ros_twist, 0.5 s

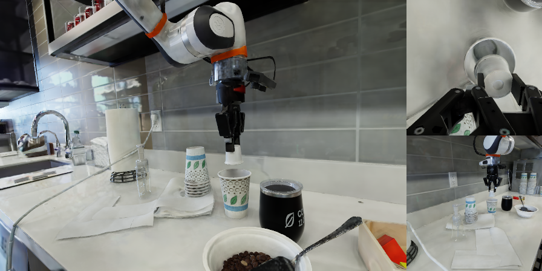R 553 1 187, 0 0 -100, -97 -24 0, 33. Camera 130 -317 268, 70 71 -9, 71 -71 -6

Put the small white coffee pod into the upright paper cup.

twist: {linear: {x: -0.001, y: 0.000, z: -0.118}, angular: {x: 0.00, y: 0.00, z: 0.00}}
gripper: {position: 0.000}
